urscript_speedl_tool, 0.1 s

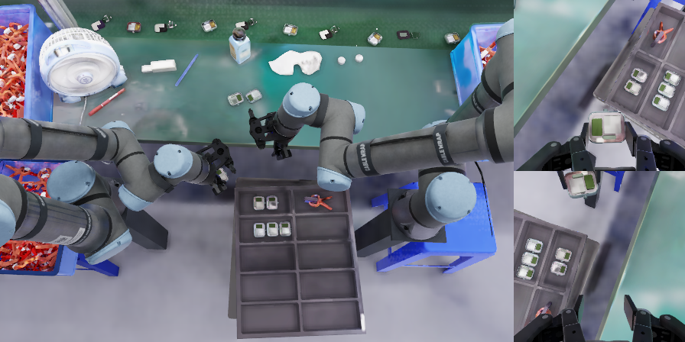R 58 1058 445, -17 98 5, -30 -10 95, 55. L -104 1090 356, 25 95 19, 52 3 -85, 49. Camera 1134, 1 95 32, 100 -1 0

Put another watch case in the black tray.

speedl(in_tool([-0.028, 0.266, 0.020, 0.04, -0.21, -0.32]), a=5) # right
rq_move(96) # right
speedl(in_tool([-0.001, 0.187, 0.189, -0.25, 0.06, 0.62]), a=5) # left
rq_move(156) # left
